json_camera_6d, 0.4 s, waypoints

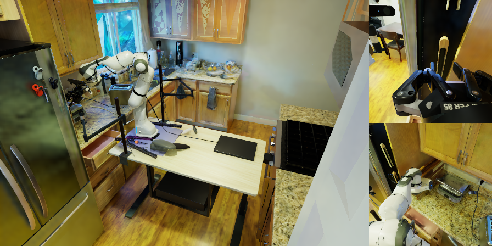R -857 -138 1616, -28 74 -61, -96 -21 19, 44. Camera 1090, 0 -86 -50
{"arm": {"position": [-0.857, -0.138, 1.616], "rotation": [-0.013, -0.640, -0.769, -0.960, -0.208, 0.189], "gripper": 0.044}}

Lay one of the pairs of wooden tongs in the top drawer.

{"arm": {"position": [-0.850, -0.164, 1.593], "rotation": [-0.082, -0.740, -0.667, -0.933, -0.179, 0.313], "gripper": 0.044}}
